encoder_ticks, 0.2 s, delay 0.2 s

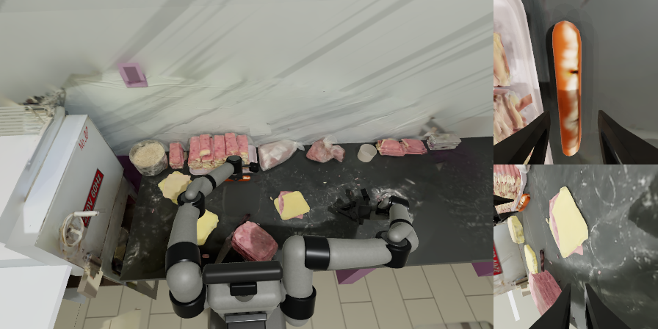R joints -47 84 -63 -68 98 58 -59, 326 -430 107, 41 72 -56, -28 -49 -83, 12. L joints -69 1 -76 -48 3 35 -59, 567 14 53, 11 1 -99, -99 5 -11, 41. Camera -142 -11 1180, 57 -2 -82, -7 -100 -1
1512,3000,1329,1269,3163,2708,1374,12,1261,2054,1184,1500,2081,2450,1373,41

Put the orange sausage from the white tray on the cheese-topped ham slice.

1512,3000,1329,1269,3163,2708,1374,12,1272,2042,1193,1523,2068,2437,1372,42
